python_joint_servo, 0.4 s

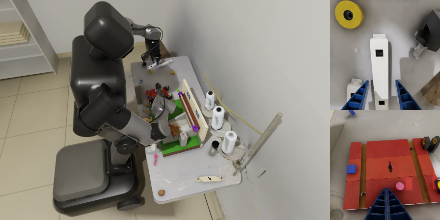R joints -45 -17 72 -76 115 -31 55, 268 186 24, 1 73 -68, 100 0 1, 0. L joints -37 64 -48 -39 -88 -61 84, 329 571 24, 1 0 -100, -52 86 0, 38. Camera 115 -677 1085, 14 58 -80, 97 -23 0
right.servo_j([-0.790, -0.302, 1.252, -1.331, 2.009, -0.546, 0.952])
right.gripper.move(0.000)
left.servo_j([-0.646, 1.126, -0.843, -0.675, -1.538, -1.061, 1.469])
left.gripper.move(0.038)

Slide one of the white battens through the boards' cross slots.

right.servo_j([-0.790, -0.306, 1.258, -1.325, 2.014, -0.557, 0.958])
left.servo_j([-0.646, 1.116, -0.844, -0.667, -1.540, -1.054, 1.463])
left.gripper.move(0.000)
